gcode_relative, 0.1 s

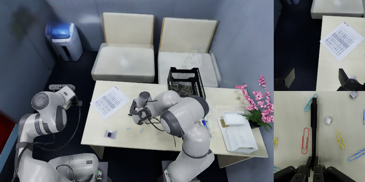R 404 -82 20, -1 0 -100, 95 -31 -1, 9. L 343 364 389, 46 0 -89, -1 -100 0, 88. Camera -143 -1 1271, 54 -3 -84, -2 -100 2

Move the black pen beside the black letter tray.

T1 G91 G1 X0.2 Y-0.3 Z2.2 A0.0 B0.0 C0.0 S0.4
